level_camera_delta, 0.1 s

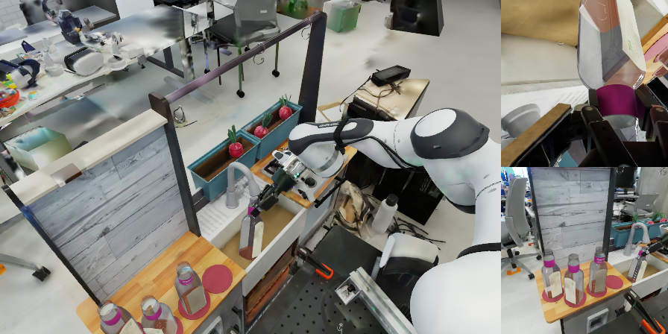R 14 854 647, -68 58 -45, 6 -56 -83, 39. Camera 919, 0 71 71, 100 0 0

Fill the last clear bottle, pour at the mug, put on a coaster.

R498497498500499500461
